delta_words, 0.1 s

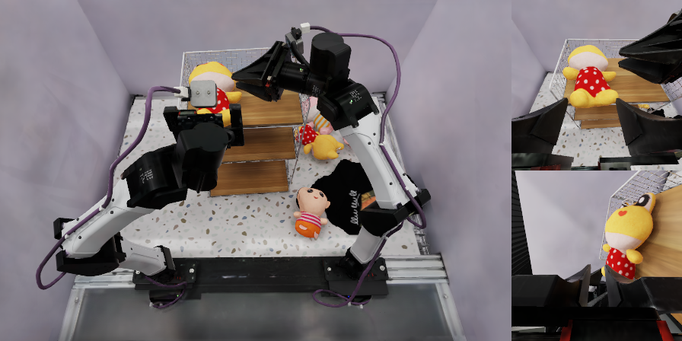R -38 454 473, -89 10 44, 19 97 16, 28. L -101 492 396, -2 13 99, 100 -3 2, 89. Camera 980, -1 88 47, 100 1 0

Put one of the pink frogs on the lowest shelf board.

R right 48 up 36 away 18 tipaway 10 cw 7 open 32 L right 0
